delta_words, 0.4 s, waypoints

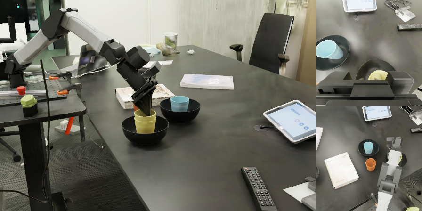R -38 457 1120, 64 76 -8, -8 -4 -100, 36. Camera 556, 0 36 93, 100 0 0

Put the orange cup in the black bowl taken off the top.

R left 10 up 80 away 27 tipaway 3 ccw 3 tipright 2 open 1
